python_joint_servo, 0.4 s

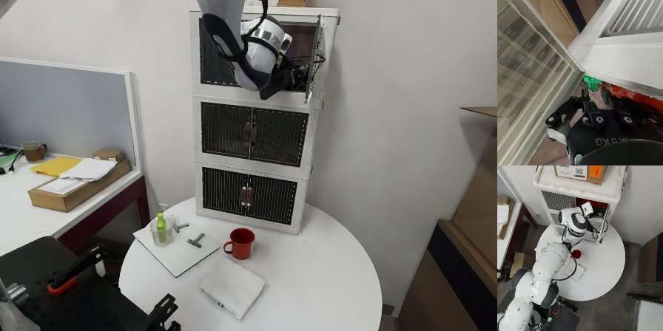R joints -6 44 6 -73 -90 146 66, 898 -98 595, 73 -56 -40, 32 79 -53, 33. Camera 18 -353 685, 80 43 -41, 50 -86 6
arm.servo_j([-0.105, 0.762, 0.106, -1.267, -1.571, 2.541, 1.155])
arm.gripper.move(0.033)

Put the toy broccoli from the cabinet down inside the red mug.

arm.servo_j([-0.104, 0.784, 0.103, -1.247, -1.576, 2.539, 1.193])
